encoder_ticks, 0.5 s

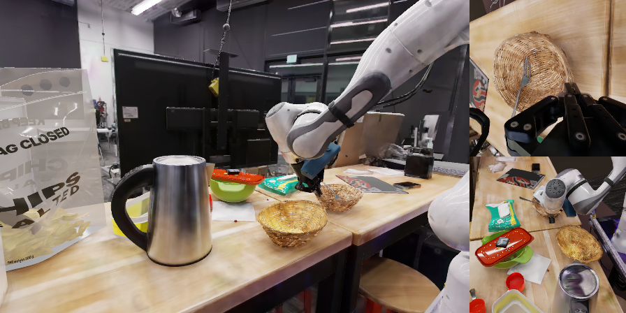R joints -23 -12 27 -139 -33 115 31, 424 -98 70, -12 -59 -80, 14 79 -60, 4. Camera -21 618 323, 78 -60 -17, -61 -79 4
1781,1907,2360,469,1672,3352,2395,4

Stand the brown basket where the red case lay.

1762,1899,2376,449,1667,3383,2405,30
